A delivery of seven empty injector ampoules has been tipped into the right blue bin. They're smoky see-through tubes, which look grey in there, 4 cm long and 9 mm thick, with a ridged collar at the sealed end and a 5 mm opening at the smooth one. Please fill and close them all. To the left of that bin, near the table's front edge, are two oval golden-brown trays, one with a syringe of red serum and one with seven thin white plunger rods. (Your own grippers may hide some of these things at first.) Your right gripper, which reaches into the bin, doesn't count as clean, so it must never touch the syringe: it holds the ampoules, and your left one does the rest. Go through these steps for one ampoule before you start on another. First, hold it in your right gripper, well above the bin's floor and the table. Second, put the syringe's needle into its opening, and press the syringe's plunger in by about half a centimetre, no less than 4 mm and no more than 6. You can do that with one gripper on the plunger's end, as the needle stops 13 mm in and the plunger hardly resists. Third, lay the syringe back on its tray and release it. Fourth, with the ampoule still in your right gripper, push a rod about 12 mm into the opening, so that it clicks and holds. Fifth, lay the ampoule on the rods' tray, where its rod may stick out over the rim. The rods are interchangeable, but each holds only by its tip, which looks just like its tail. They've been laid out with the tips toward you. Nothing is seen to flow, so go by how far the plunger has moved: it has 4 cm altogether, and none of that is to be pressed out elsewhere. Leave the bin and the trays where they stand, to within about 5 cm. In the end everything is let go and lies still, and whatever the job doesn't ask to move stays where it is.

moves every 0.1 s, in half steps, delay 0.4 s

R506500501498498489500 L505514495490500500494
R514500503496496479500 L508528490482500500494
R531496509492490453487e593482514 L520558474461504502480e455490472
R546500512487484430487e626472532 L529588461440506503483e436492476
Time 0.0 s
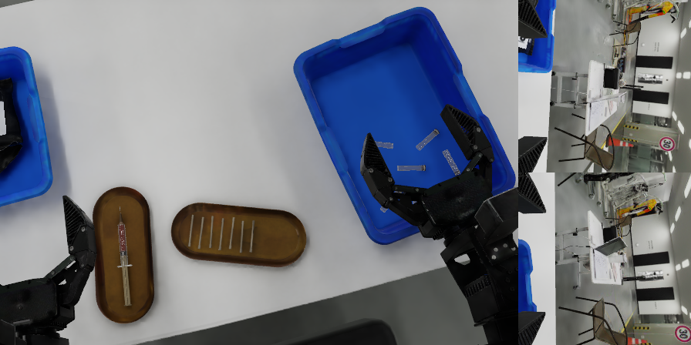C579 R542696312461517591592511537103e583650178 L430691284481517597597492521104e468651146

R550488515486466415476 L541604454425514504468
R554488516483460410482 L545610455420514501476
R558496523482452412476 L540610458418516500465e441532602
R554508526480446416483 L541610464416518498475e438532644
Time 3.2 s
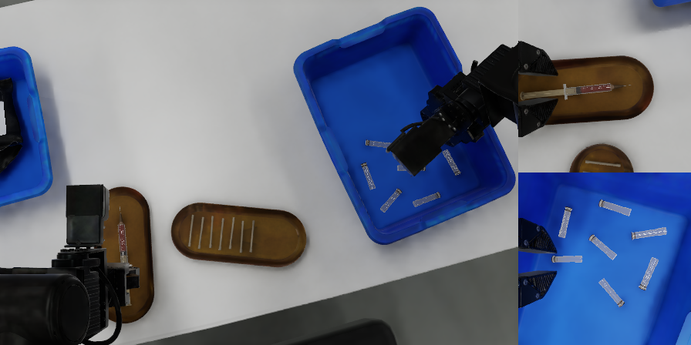C579 R569746317503600507433496575021e598632252 L448747260497599510600503504027e448655186

R500512498 L498512500492494498500
R500510498 L503508503494496499500
L506510501494498499500
L502512500493498496500e478490524
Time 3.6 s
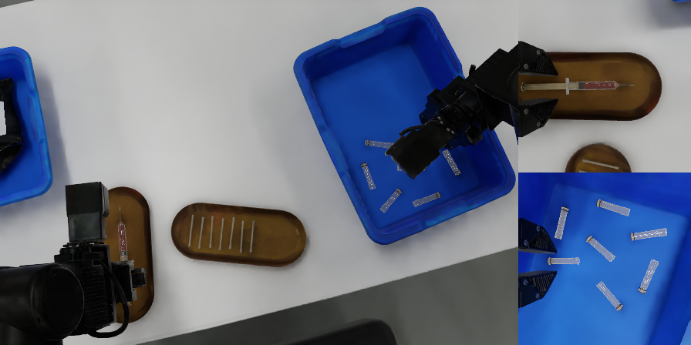C579 R569748317503600507433497575021e597633252 L449750258498600506599501511027e449655189

L504510501495498497500e471488520
L487506501
L494508501
L500506500
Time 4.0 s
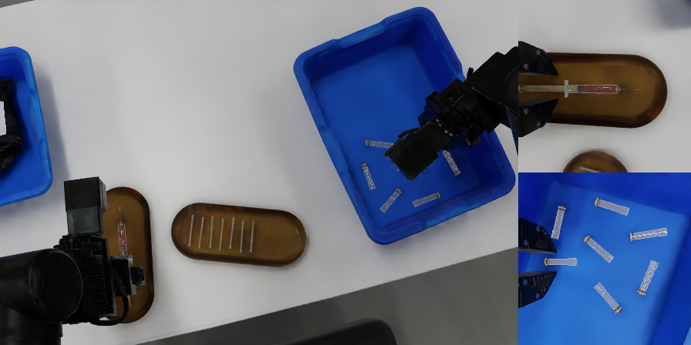C579 R569750316503600507433497575021e596633252 L451752258501600501599499514027e448654193

L500504498
L498504500e475492503
L498506500e471490504
L486506497
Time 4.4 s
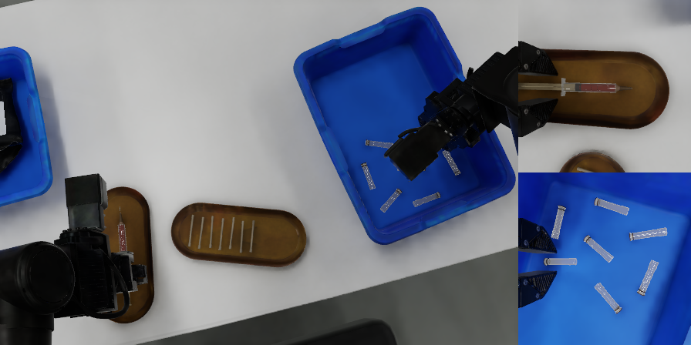C579 R569750316503600507433497575021e596633252 L450754259500600500599500514027e445653196

L494504499
hold
L500504500e481492504
L500504500e476492505
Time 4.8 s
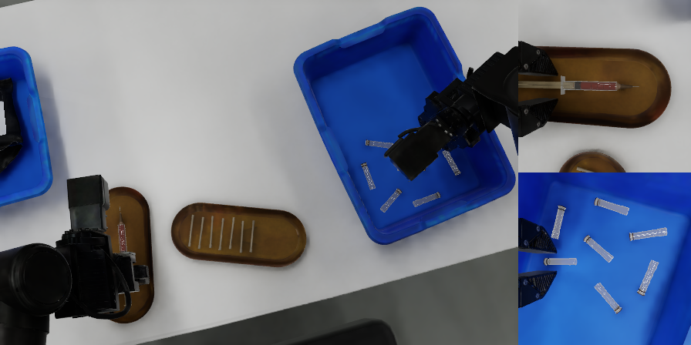C579 R569750316503600507433497575021e596633252 L449755259500600500599500514027e442652196

L500500500500500500500
L500500500
hold
hold
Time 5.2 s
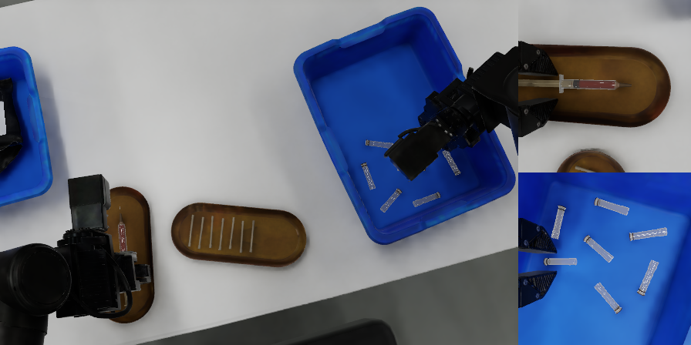C579 R569750316503600507433497575021e596633252 L451755259501600500599499514027e440651197

L502496500
L502492500
L502494500
hold
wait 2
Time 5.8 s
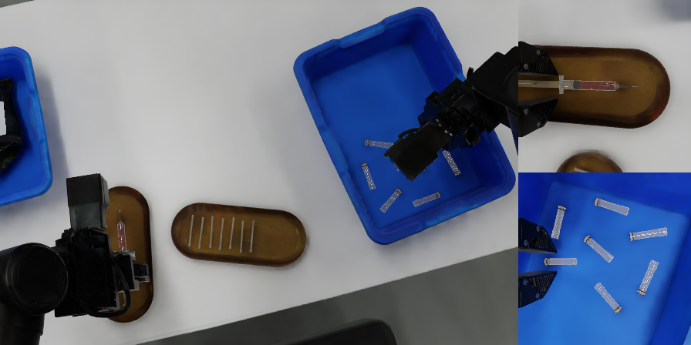C579 R569750316503600507433497575021e596633252 L450754259501600500599499515027e439650197

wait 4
R500506500 L498500498
R500512500 L495500497
R500512500 L493500496
R498510500 L494500499
R498512500 Le481492504
R498510500 Le479490504
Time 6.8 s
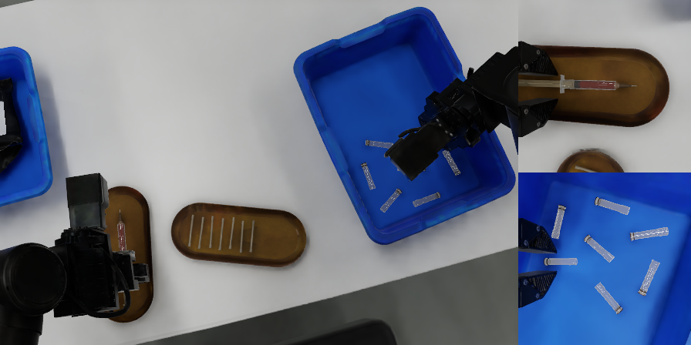C579 R569751317503600507434497575021e595633252 L450754259501600500599499514027e438650196

R498506500 L486502499
R498504502 L490500500
R498504500
hold
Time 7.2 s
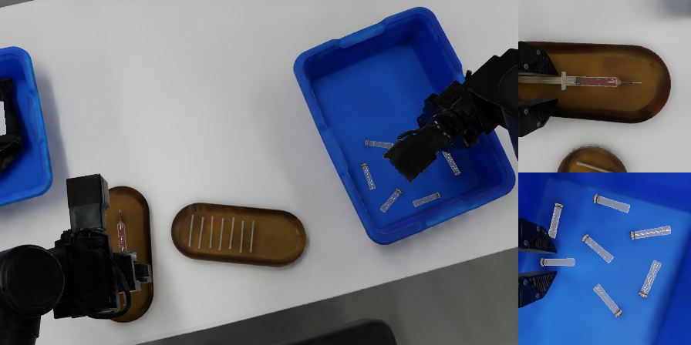C579 R569753316503600507434497575021e593634253 L451754259502600500599498514027e437650196

R498504500
R500504500 Le485492505
R500504500 Le485492505
L492502498
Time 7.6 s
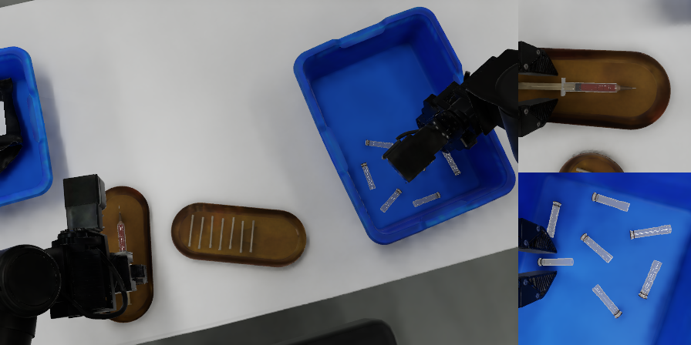C579 R569754317503600507434497575021e591634253 L450754259501600500599499514027e436649197

R498502500
R498502500 L504500501
R498504500 L504500501
R498506498
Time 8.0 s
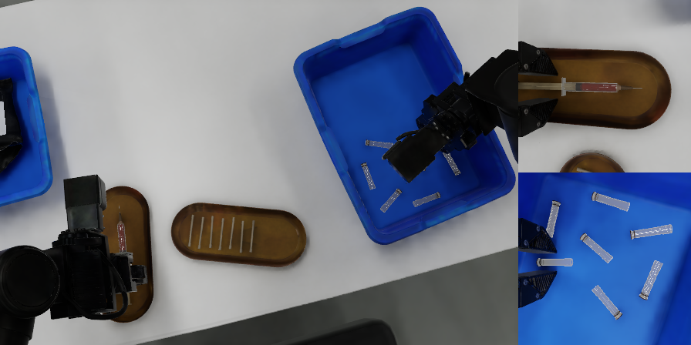C579 R569754317503600507434497575021e591634253 L449754259501600500599499514027e434649197

R500500500
L500500500
hold
R504502499
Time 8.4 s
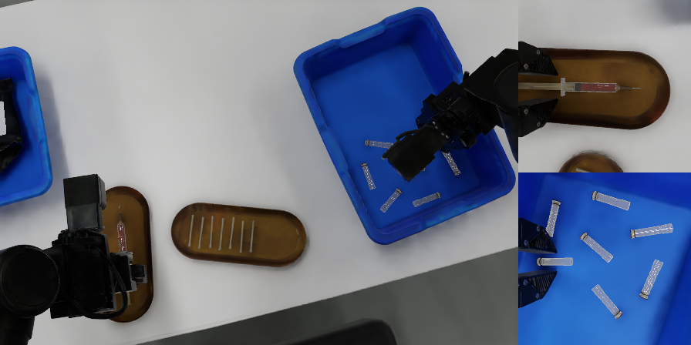C579 R569754317503600507434497575021e590634254 L450754259501600500599499514027e434649197

R504500499500500500479
R504498499500500500479
R502498498500500500486
R500500500500502500493
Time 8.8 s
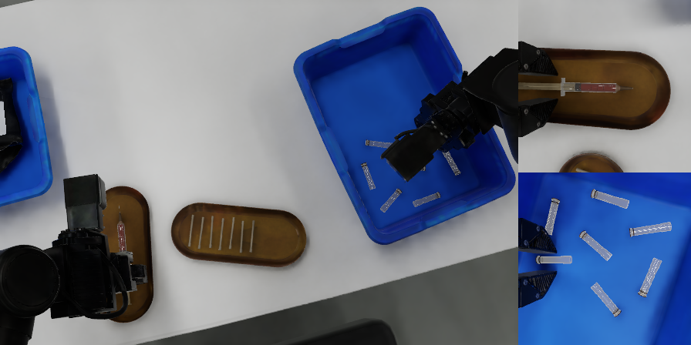C579 R568754317503600507433496574021e590634254 L450754259501600500599499514027e434648197

R500500500500502500493
R498500500500500500493
hold
hold
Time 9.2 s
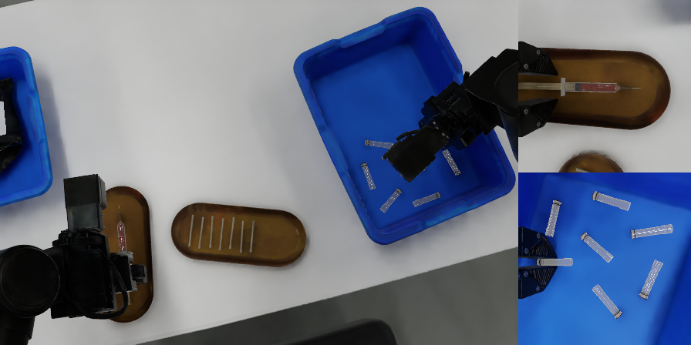C579 R569754317503600507433496574008e591634253 L450754259501600500599499515027e434648197

hold
L500500502
hold
hold
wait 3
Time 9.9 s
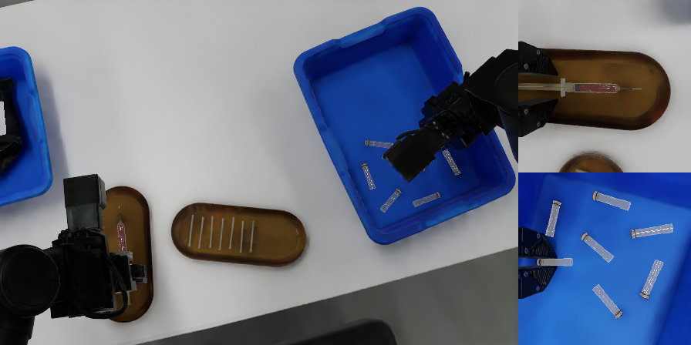C579 R569754317503600507433497575008e591634253 L449754259501600500599499515027e434648197

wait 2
L500500500500500500473
L500500500500500500473
L500500500500500500481
L500500500500500500494
L500500500500500500494
L500500500500500500494
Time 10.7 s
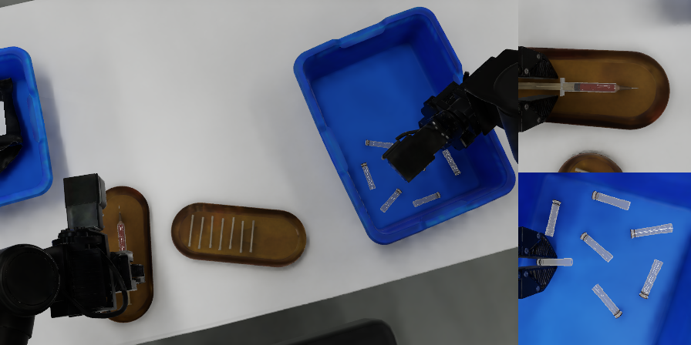C579 R569754317503600507433497575008e591634253 L450754259501600500599499515007e434648197

R500482500 L500498500
R500466500 L500494500
R498424502504502501493 L500462502513518505494
R494390499506504501493 L501434504525536508494
R455388492519508508493 L498404510529566517494
R423404485530512513493 L496384520529588525494
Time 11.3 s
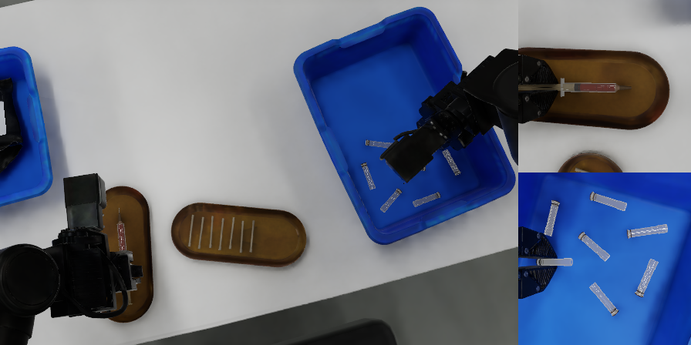C579 R567751317503600507433497574008e595633252 L449754259501600500599499515007e432648195

R380448459537514518493 L500398549519596527494
R358480455542518524493 L494424566504596528494
R341504441541516527493 L493454587491588521494e463390650
R337510440539516529493 L489470596486578517494
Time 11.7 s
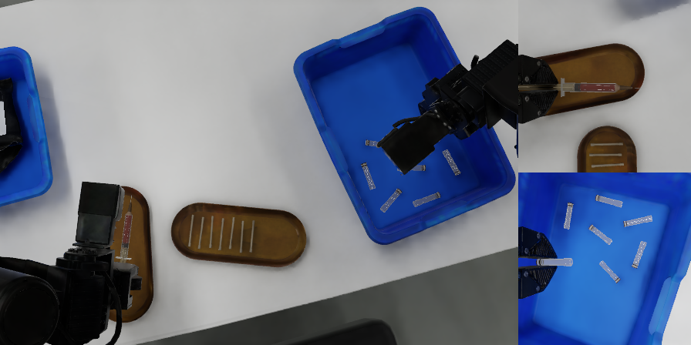C579 R559729317499598520438484577008e606632245 L452736263497598520596509473007e423643194

R339512440538516531493 L483480597482564515494
R338512444538514531493 L492480590478554507494
R355516444534512530493 L497484569485534505494
R364516450531512527493 L499486551493520505494
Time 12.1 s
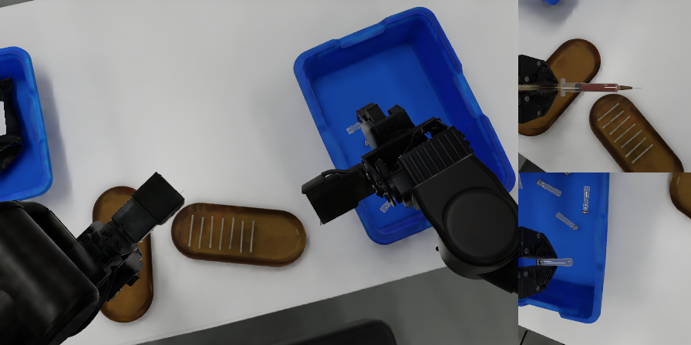C579 R531725313489584553454448572008e600642233 L454729273499599515561513421007e415627211

R408516461520510519493 L511494523498510502494
R439512472510506512493 L511498515
R481508492505504505493 L511500506
R495506495 L505500503
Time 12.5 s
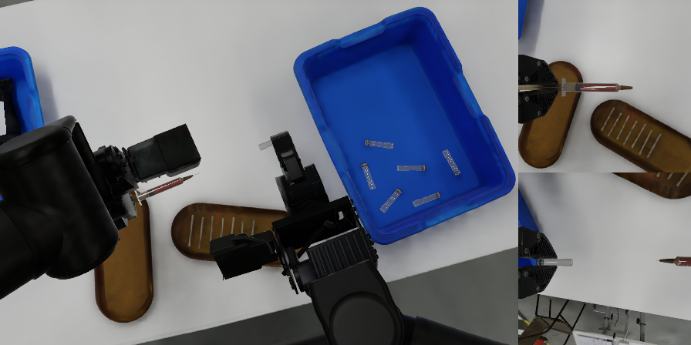C579 R501724306478561576475421556008e581653219 L454727285499600503537503407007e421615229

R504506499e505498515
R504504499e507498516
R503496507
R503496507
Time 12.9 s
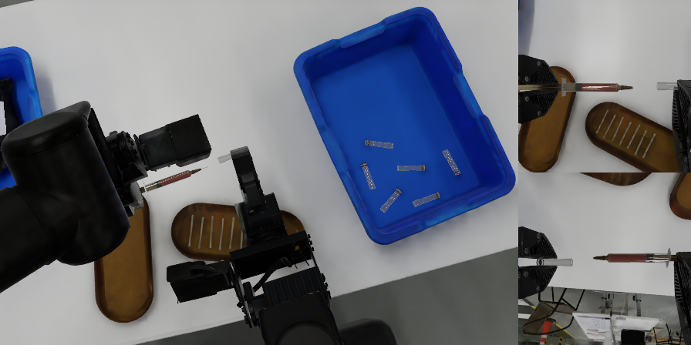C579 R493725302477555580481417552008e571655214 L456726287499600504535504406007e423614231

hold
hold
hold
hold
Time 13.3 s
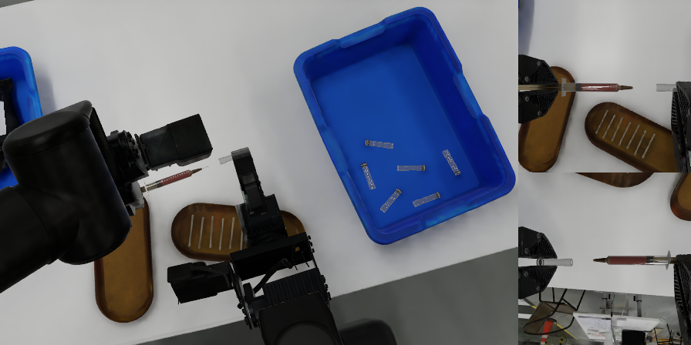C579 R493726302477555580481417552008e571655215 L456726288499600504535504406007e424614232

hold
hold
L508498502
L513496505
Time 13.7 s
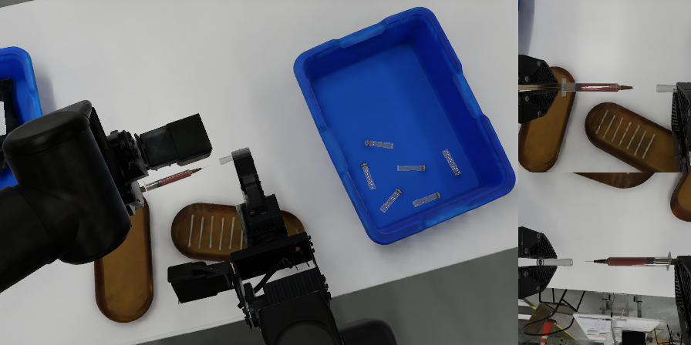C579 R493726302477556580481417552008e571655215 L456726288499600504535504406007e424614232

L517496506
L515498505
L511500505
L508500502
hold
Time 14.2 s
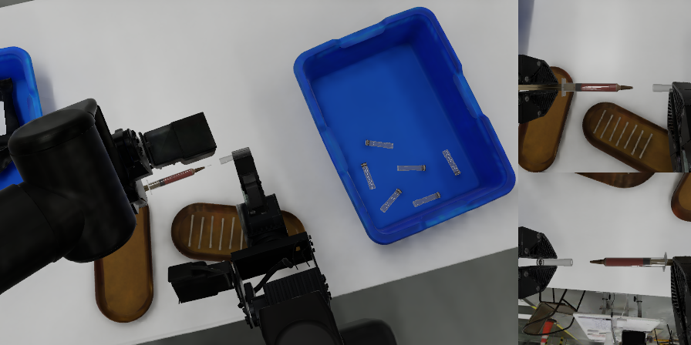C579 R493726302477556580481417552008e571655215 L458726288499600504535504406007e425614232

hold
hold
hold
L504500501
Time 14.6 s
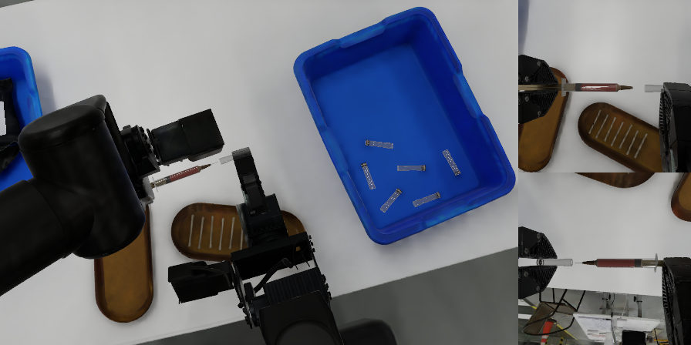C579 R493726302477556580481417552008e571655215 L460726289499600504535504406007e426615233

L510500502
L516500503
L517500506
L519500508
L519500506
L516500503
L514502503
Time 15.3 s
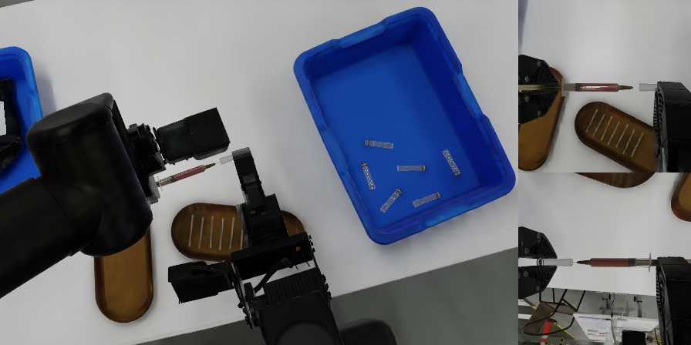C579 R493726302477556580481417552008e571655215 L462726290499600504535504406007e428615234

L510500502
L506500501
hold
hold
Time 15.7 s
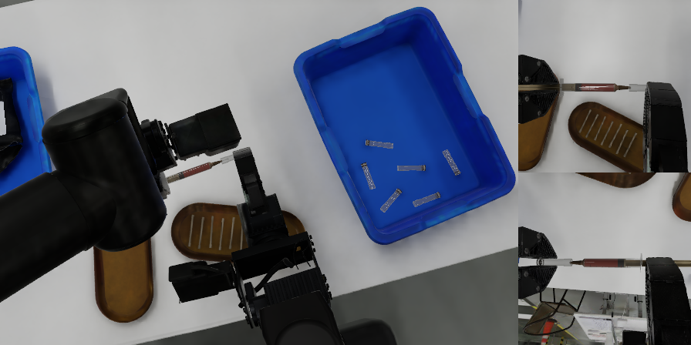C579 R494726302478556580481417552008e571655215 L465726291498600504535504406007e430615235

L496500499
L491500496
L477500491
L468500489
Re504498517 L465500482500492500494
Re506496520 L470498479500484500494
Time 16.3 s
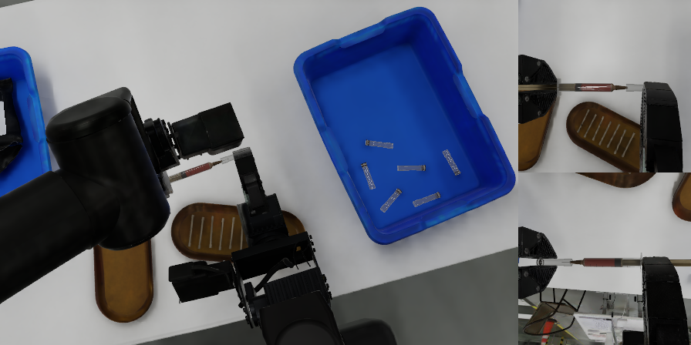C579 R494726302477556580481417552008e571655216 L465726290499600504535504406007e430615235

R499494506 L470508450498456498494
R502498502 L467516425497432495494
R503504497492502508493 L463552396495410495494
R503504497486506519493 L461582381493396492494
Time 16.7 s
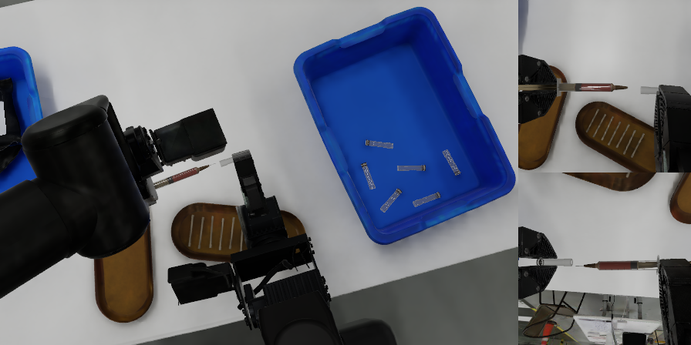C579 R493726302477556580480417552008e571655217 L459726288499600504540504408007e425618230

R511506498466516542493 L468612374490408492494
R513510495450524559493 L470626385489422494494
R522506501440532569493 L494602423493454494494
R523512497429536572493e540496484 L503570458495480497494
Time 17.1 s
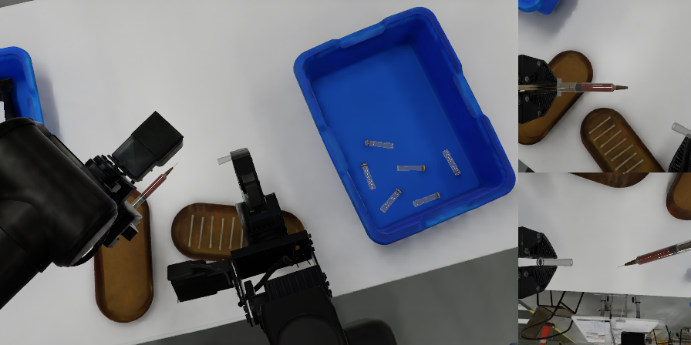C579 R493726302475558578487418556008e574655217 L452731275498600505583504445007e423630217

R525510499423540569493e522498495 L503536488e501498506
R524506503421542563493 L498520498e494492509
R516504501416542557493 L489508504
R511508498412542555493 L489504504
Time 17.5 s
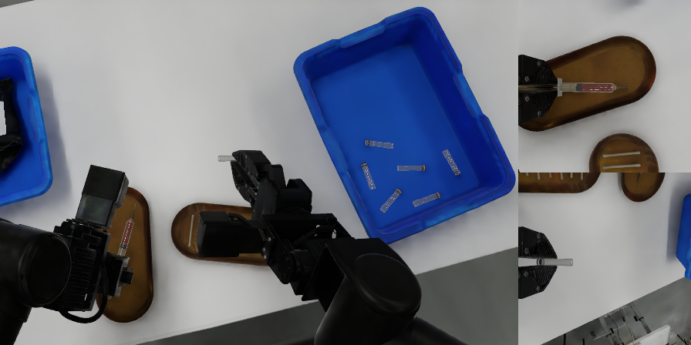C579 R493728300456571555533456583008e580655214 L447751260500600500598500479007e427643203

R507504504416540545493e473492566 L496502501
R503500507420534540493e479484587 L496500501
R508498512443522524493 L495500503502500500520
R503496515464514513493 L495500503502500500520
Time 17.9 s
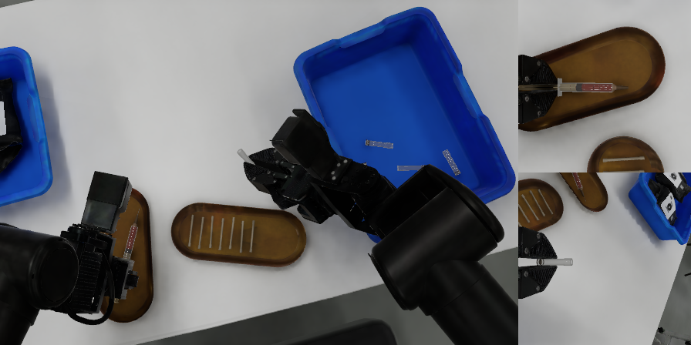C579 R498730299436573526561528574008e579654216 L448754259500600500598500479007e428643204

R487492501482504508493 L496500501500500500518
R489492502493500503493e504494519 L498500500500500500508
R490494498e508496510
R497500497
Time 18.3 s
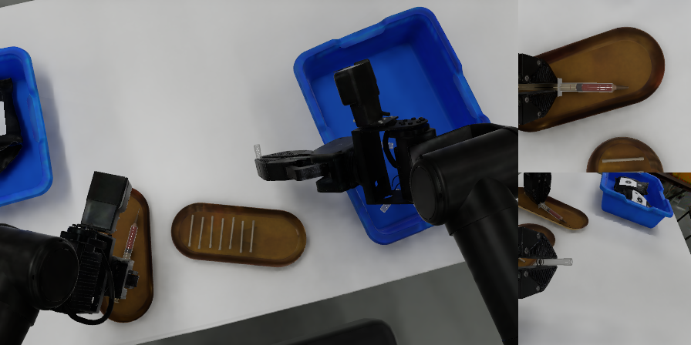C579 R500732299426566509563565542008e575652226 L448754260500600500598500479019e428643204

R497498497
R495498495
R497498495
hold
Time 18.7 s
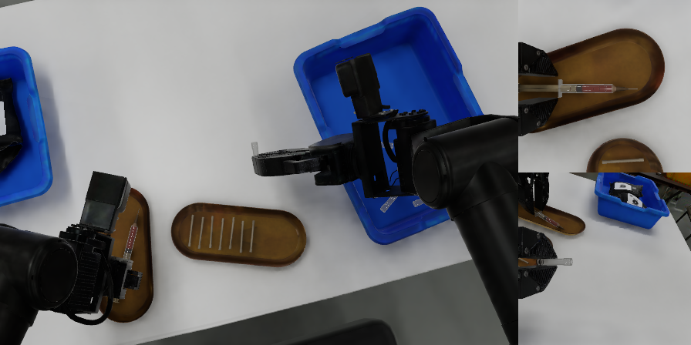C579 R499731300425566508563567539008e575652229 L448754259500600500598500479026e428643204

hold
hold
hold
L500482500
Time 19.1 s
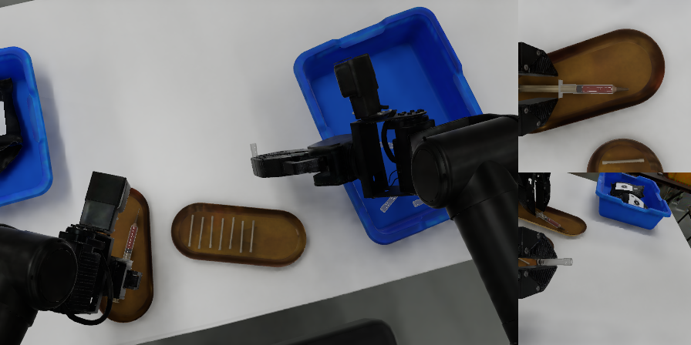C579 R499731299425566507563567539008e575651230 L448754259500600500598500479026e427643203

L500464500
L507462504500512500500
L513468505502526500500
L532480513506556501500
L545490520508580502500
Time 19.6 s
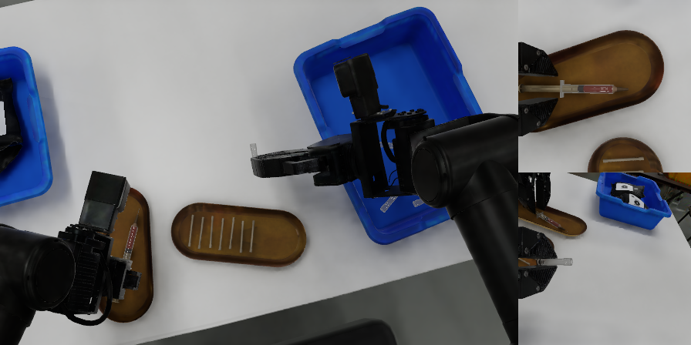C579 R498731299425566507562567540008e575651230 L448750260500600500598500479026e426642203

L556494526509600504496e483446570
L552492532510606508500
L550492532510610510495
L558492533512610511500
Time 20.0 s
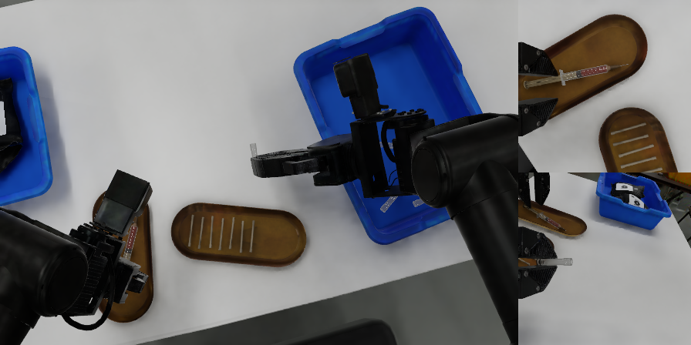C579 R498731299425566507562567540008e575651230 L455747261502600503584500446026e423638207

L559492531512608513495
L559494529512608513500
L560494534511608515495
L556494533510606519500
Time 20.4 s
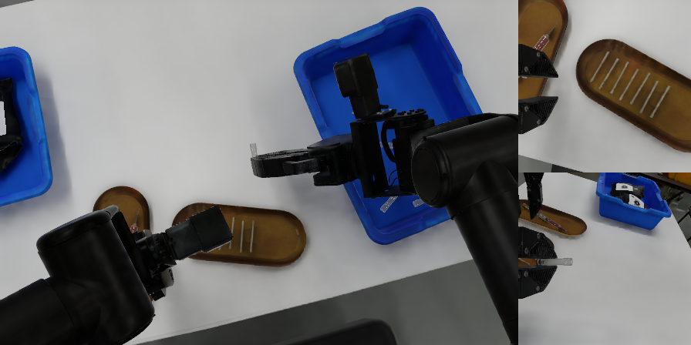C579 R498731299425566507562567540008e575651230 L467747266502600509523508403022e424628221

L558494535512606519500e557472547
L558494535512606519500e557482537
L557500529512602521495
L559498531513602523495
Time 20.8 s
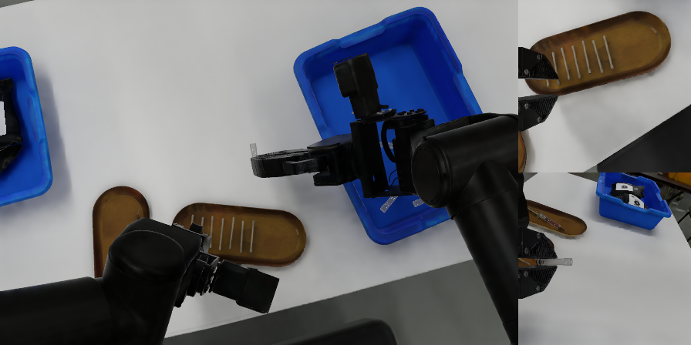C579 R498731299425566507562567540008e575651230 L480747270502599514449513415017e432620233

L553498530512586521495e565494520
L543502530509568516500e537518500
L523518515505534507500
L513528505502512502500
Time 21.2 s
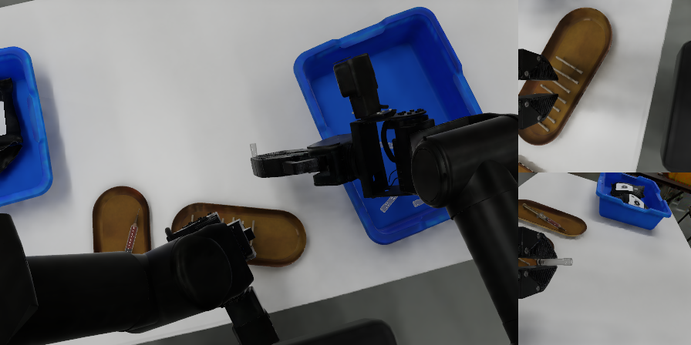C579 R498731299425566507562567540008e575651230 L492747274502598520403507475014e443617240

L507520497
L505508497
hold
hold
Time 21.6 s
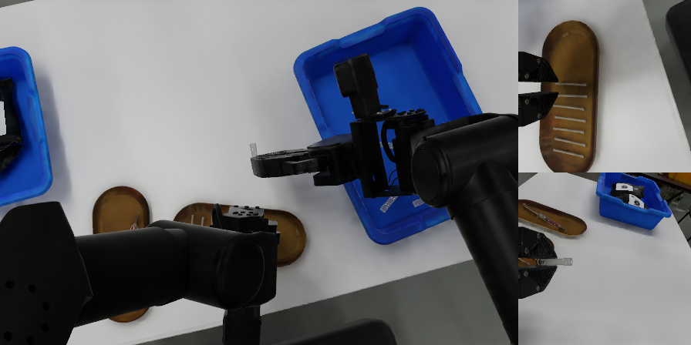C579 R498731299425566507562567540008e575651230 L498749278502597524400500507012e451618241

hold
hold
hold
hold
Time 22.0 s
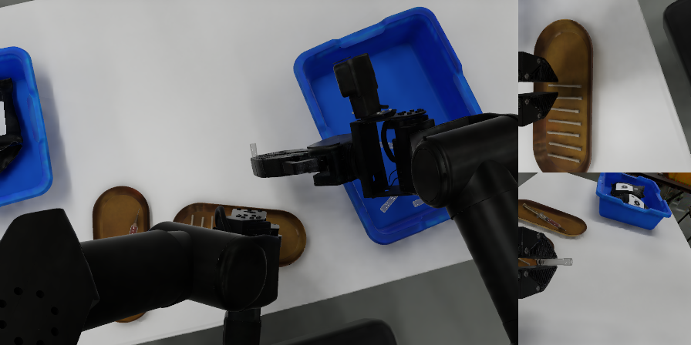C579 R498731299425566507562567540008e575651230 L498750278502597524400500508012e452621239

hold
L502506502
L502512502
L503512497
L503512495
L503514497e494528480
L501512496e490528479
L498510491
L497506495
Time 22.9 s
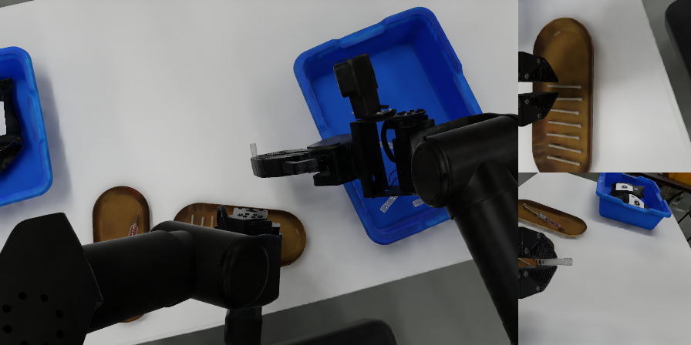C579 R498731299425566507562567540008e575651230 L498752279502597524400500508012e452623238

L496504499
L498504500e493516486
L501504496e491520484
L497508493
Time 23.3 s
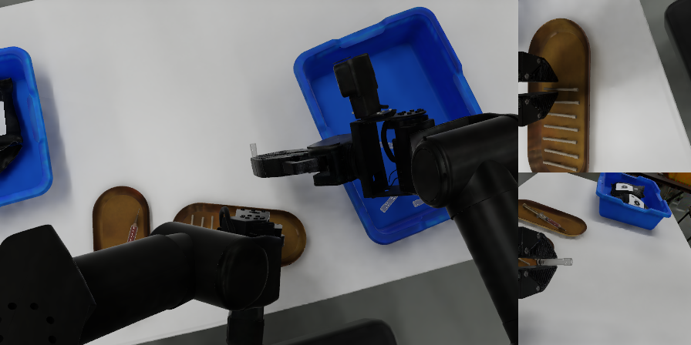C579 R498731299425566507562567540008e575651230 L499753278502597524400500508012e452626236

L495508495
L496504499
L498504500
L500504500e497516487
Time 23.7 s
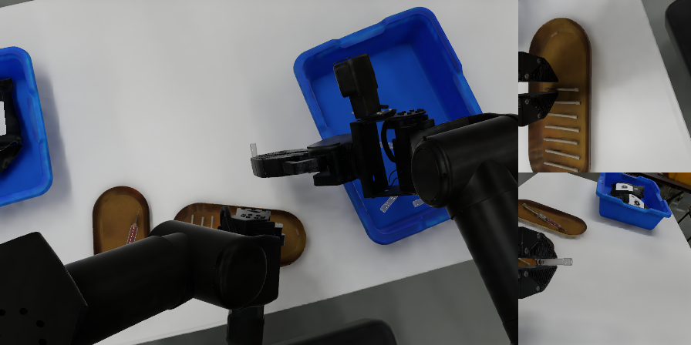C579 R498731299425566507562567540008e575651230 L499754278502597524400500508012e451628234

L500500500
L500500500500500500500
hold
hold
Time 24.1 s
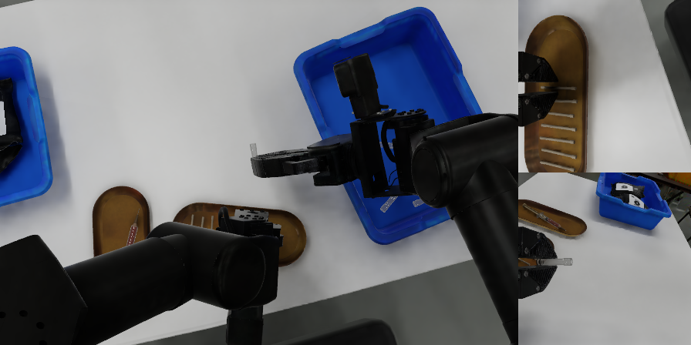C579 R498731299425566507562567540008e575651230 L499754279502597525400500509012e451629233

L500500500500500500488
L500500500500500500488
L500500500500500500493
hold
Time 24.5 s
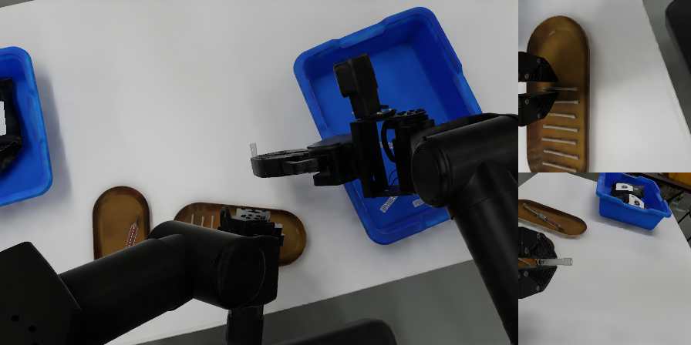C579 R498731299425566507562567540008e575651230 L499754279502597525400500509012e450630232

hold
hold
L496488499
L494476499
